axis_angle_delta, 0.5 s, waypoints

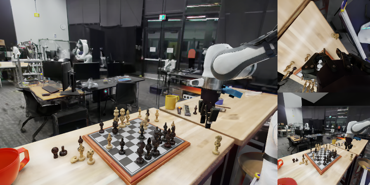R 287 -181 126, -1 2 -100, -76 65 2, 46. Camera 28 472 418, 72 -65 -25, -66 -75 5

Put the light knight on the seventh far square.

position: -6.1 -1.7 -0.5; rotation: -0.17 -0.04 -0.99 4.7; gripper: 4.6
